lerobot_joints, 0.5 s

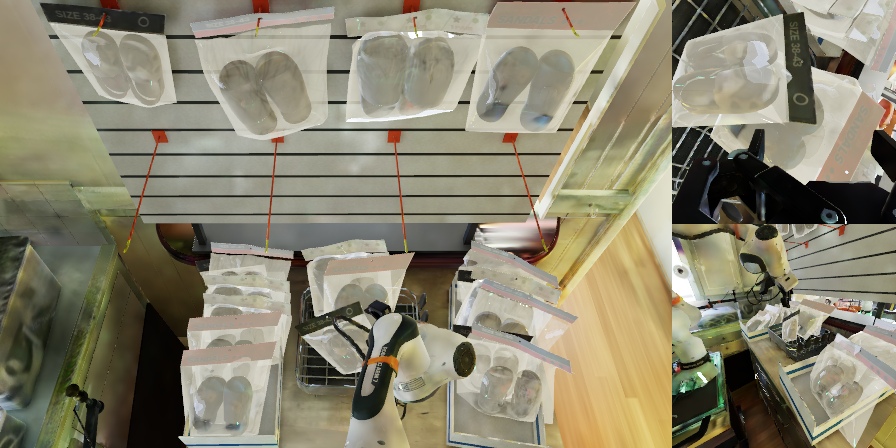R joints -24 -16 2 -134 54 128 -4, 541 -82 324, 53 47 -71, 55 45 71, 84. Camera -16 2 1504, 59 2 -80, 3 -100 0
{"j1.pos": -24.0, "j2.pos": -16.4, "j3.pos": 1.8, "j4.pos": -134.0, "j5.pos": 54.2, "j6.pos": 127.7, "j7.pos": -3.7, "grip.pos": 100}

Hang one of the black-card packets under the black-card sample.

{"j1.pos": -19.6, "j2.pos": -10.0, "j3.pos": -1.2, "j4.pos": -131.8, "j5.pos": 57.4, "j6.pos": 131.9, "j7.pos": -10.8, "grip.pos": 100}
